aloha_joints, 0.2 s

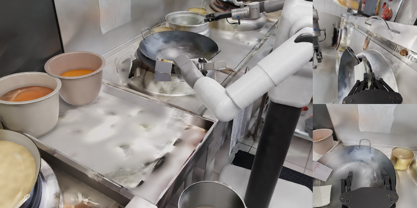R joints 101 102 -127 -98 82 -10 11, 489 -480 346, 95 18 -24, 18 -98 -2, 70. L joints -44 25 65 -81 19 -42 -36, 373 -126 223, -14 -91 -39, -28 41 -87, 8. Camera 69 1132 875, 34 -75 -56, -91 -42 0
[-0.773, 0.434, 1.129, -1.408, 0.338, -0.736, -0.623, 0.12, 1.768, 1.787, -2.211, -1.708, 1.433, -0.171, 0.191, 0.97]

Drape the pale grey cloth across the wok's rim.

[-0.768, 0.437, 1.130, -1.403, 0.342, -0.742, -0.619, 0.00, 1.768, 1.787, -2.211, -1.708, 1.433, -0.171, 0.191, 0.98]
